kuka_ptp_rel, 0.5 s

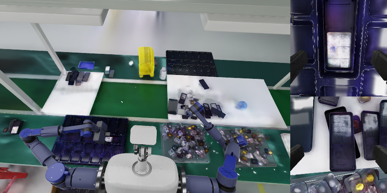R joints -13 58 48 -109 31 104 49, 575 -323 145, 51 -12 -85, -12 -99 7, 82. L joints -21 34 6 -131 -81 69 13, 330 305 88, 2 -26 -97, -100 -2 -1, 73. Camera -83 -14 1308, 56 3 -83, 6 -100 1

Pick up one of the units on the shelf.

R: PTP_REL {A1 -2.48, A2 -1.54, A3 -0.18, A4 0.62, A5 0.78, A6 -3.20, A7 -0.51}
R: GRIP(67.7)
L: GRIP(73.7)
